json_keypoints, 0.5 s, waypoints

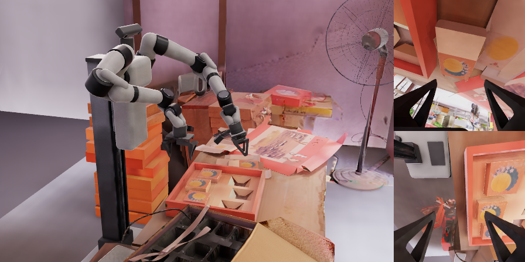R 304 -183 135, 0 0 -100, 100 -1 0, 89. L 520 32 100, 38 -6 -92, -35 92 -20, 89. Camera 906 -1661 824, -32 88 -34, 94 34 0
{"right": {"points": [303.7, -183.2, 254.6, 249.3, -182.2, 134.4, 358.7, -183.7, 134.7]}, "left": {"points": [474.4, 38.6, 210.6, 501.1, 81.9, 89.0, 538.8, -18.0, 110.5]}}

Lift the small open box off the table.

{"right": {"points": [305.6, -183.0, 255.9, 251.2, -181.9, 135.8, 360.6, -183.4, 136.0]}, "left": {"points": [481.5, 34.6, 200.2, 513.5, 76.7, 79.5, 544.4, -25.5, 101.2]}}
